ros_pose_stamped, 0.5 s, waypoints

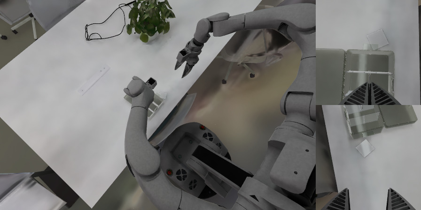R 511 -274 176, 8 30 -95, 97 -25 0, 60. L 553 -26 123, 0 -21 -98, -100 -4 1, 1. Camera 308 199 1093, 18 -23 -96, -78 -63 0
right_pose: {position: {x: 0.5106, y: -0.2736, z: 0.1757}, orientation: {x: -0.782, y: -0.604, z: -0.123, w: 0.094}}
right_gripper: {position: 0.0600}
left_pose: {position: {x: 0.5527, y: -0.0257, z: 0.1232}, orientation: {x: 0.719, y: -0.687, z: 0.072, w: 0.077}}
left_gripper: {position: 0.0006}

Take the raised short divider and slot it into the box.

right_pose: {position: {x: 0.5104, y: -0.2739, z: 0.1756}, orientation: {x: -0.782, y: -0.604, z: -0.123, w: 0.095}}
right_gripper: {position: 0.0612}
left_pose: {position: {x: 0.5535, y: -0.0218, z: 0.1095}, orientation: {x: 0.707, y: -0.701, z: 0.064, w: 0.066}}
left_gripper: {position: 0.0000}
